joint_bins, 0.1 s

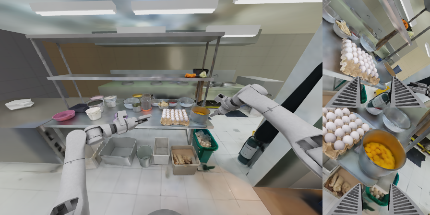R joints -9 -56 -22 -99 1 -70 49, 709 -426 228, 66 1 -75, 44 -82 38, 55. L joints 42 8 -25 -112 -69 78 -4, 617 125 248, 70 -69 -19, -33 -54 77, 60. Base. Camera 45 24 631, 89 0 -46, 0 -100 0

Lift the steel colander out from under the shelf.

128 128 128 128 128 128 128 115 128 128 128 128 128 128 128 128 132 128 129
